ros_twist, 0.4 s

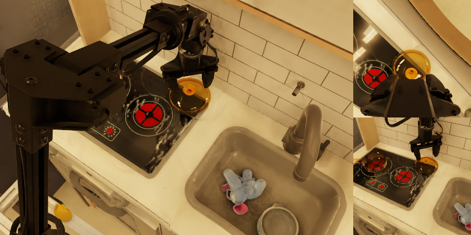R 377 6 56, 3 0 -100, 68 -73 2, 47. Camera 41 -176 601, 41 26 -87, 53 -85 0

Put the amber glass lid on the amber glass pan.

twist: {linear: {x: 0.002, y: -0.001, z: -0.041}, angular: {x: 0.00, y: 0.00, z: 0.00}}
gripper: {position: 0.047}
